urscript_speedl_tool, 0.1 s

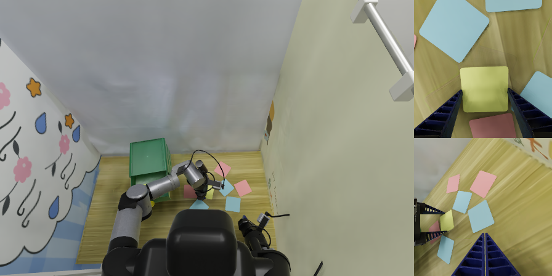R 161 1165 192, -7 67 74, 76 52 -40, 4. L -30 1253 345, 26 97 -4, -18 1 -98, 74. Camera 1266, -2 88 48, 100 2 0

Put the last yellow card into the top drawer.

speedl(in_tool([0.000, 0.000, 0.000, 0.00, 0.00, 0.00]), a=5) # right
rq_move(247) # right
speedl(in_tool([0.015, -0.005, -0.014, 0.00, 0.04, 0.03]), a=5) # left
rq_move(98) # left
